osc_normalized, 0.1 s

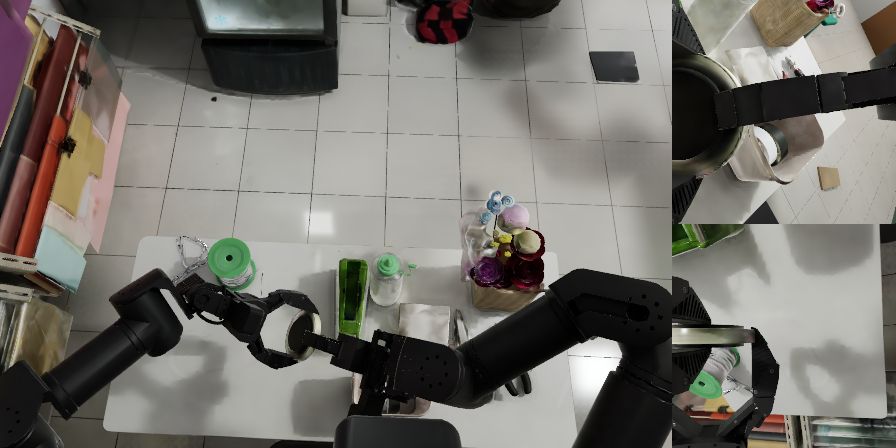R 297 118 224, 33 58 -75, 8 77 63, 22. L 312 130 182, -9 -78 -61, -88 35 -33, 94. Camera 70 51 1262, 41 3 -91, 3 -100 -2

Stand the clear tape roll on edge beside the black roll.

[0.000, 0.000, 0.000, 0.000, 0.000, 0.000, 0.86, -0.003, 0.044, 0.033, -0.001, 0.006, -0.003, -1.00]
